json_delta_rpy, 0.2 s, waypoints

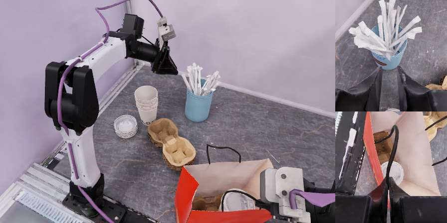R 85 -103 316, 0 78 -62, 93 23 29, 3. L 469 234 259, 49 -80 -35, -85 -53 3, 22. Camera -119 -2 733, 61 27 -74, 41 -91 0

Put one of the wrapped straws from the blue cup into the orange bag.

{"right": {"grip": 0.00}, "left": {"position": {"x": 0.3, "y": -1.6, "z": -1.6}, "rotation": {"roll": -0.1, "pitch": 0.3, "yaw": 0.4}, "grip": 0.25}}
